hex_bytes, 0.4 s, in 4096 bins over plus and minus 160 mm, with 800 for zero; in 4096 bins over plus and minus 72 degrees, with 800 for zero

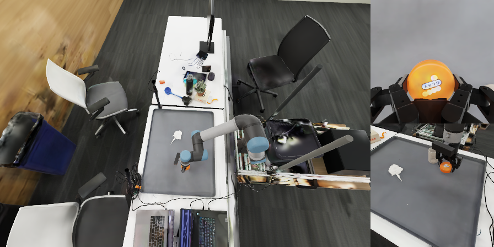R 3 1421 330, 0 100 0, 29 0 96, 67. Camera 1502, 0 89 45, 100 0 0

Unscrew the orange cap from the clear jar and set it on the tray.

80A6B791080080184AAD7
